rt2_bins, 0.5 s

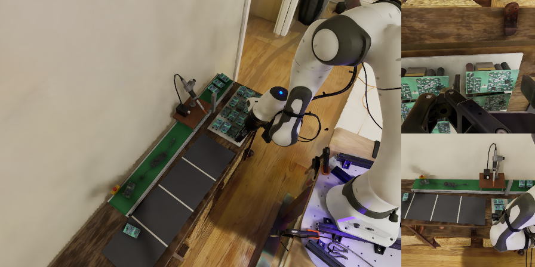R 449 -150 27, 26 9 -96, 3 99 10, 76. Camera 311 430 993, 27 -43 -86, -85 -53 0

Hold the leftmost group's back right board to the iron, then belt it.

0 134 156 164 128 128 129 36
